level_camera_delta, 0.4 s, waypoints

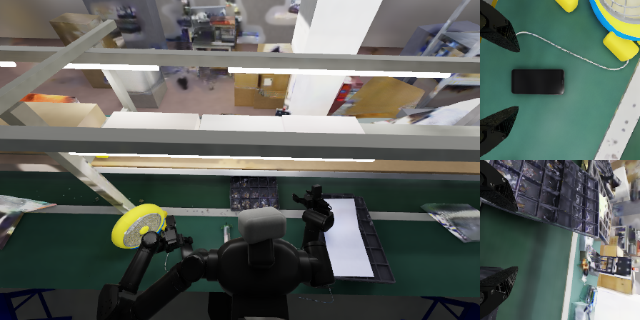R 417 1081 589, -21 59 78, 97 1 25, 92. L -330 1189 265, -1 100 4, 93 0 37, 92. Camera 1307, 1 78 62, 100 -2 0

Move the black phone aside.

L497504490496496498500
